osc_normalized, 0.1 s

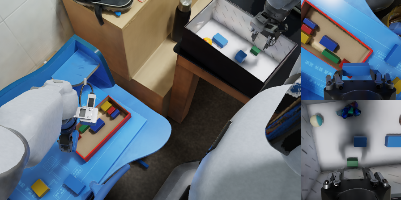R 160 -541 55, -3 -16 -99, 98 -19 0, 46. L 478 125 32, 9 10 -99, -53 85 4, 66. Camera 126 184 912, 24 -33 -91, -81 -58 0

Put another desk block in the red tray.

[0.000, 0.000, 0.000, 0.000, 0.000, 0.000, -0.04, -0.001, -0.016, -0.005, -0.003, -0.005, -0.104, -0.32]
